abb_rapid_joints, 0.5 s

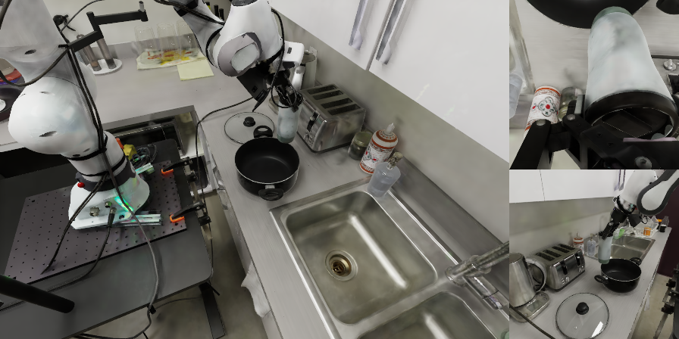R joints -8 3 11 -144 -3 173 4, 574 38 295, 43 3 -90, -4 100 2, 80. Camera 204 -548 733, 26 61 -75, 92 -39 0
MoveAbsJ [-8.1,3.3,11.0,-143.5,-3.4,173.1,4.1], vmax, fine, tool0;
g_MoveTo 80.2;

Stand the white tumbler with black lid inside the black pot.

MoveAbsJ [-7.1,3.9,6.8,-158.2,2.8,188.9,-2.8], vmax, fine, tool0;
g_MoveTo 40.4;
